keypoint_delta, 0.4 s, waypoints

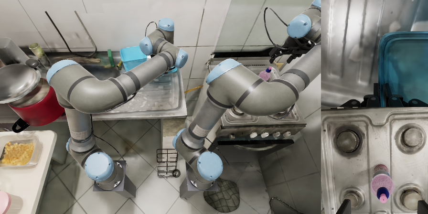R 628 673 694, 0 100 0, -100 0 -1, 88. L 32 798 748, 0 100 0, -26 0 97, 9. Camera 981, 0 85 53, 100 0 0

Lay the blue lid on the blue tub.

R500500500 L502435499502501492497501508
